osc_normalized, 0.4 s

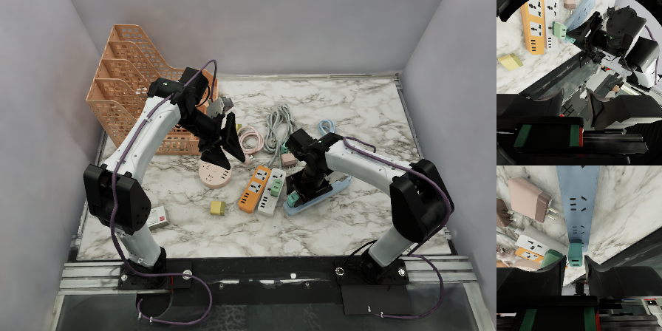R 210 -104 69, 1 3 -100, -90 -44 -2, 39. L 233 76 258, -17 -72 -67, -1 -68 73, 51. Camera -180 46 948, 50 -1 -87, -2 -100 0

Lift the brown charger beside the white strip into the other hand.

[0.041, -0.036, 0.207, -0.001, -0.005, -0.008, 0.07, 0.000, 0.000, 0.000, 0.000, 0.000, 0.000, -0.16]
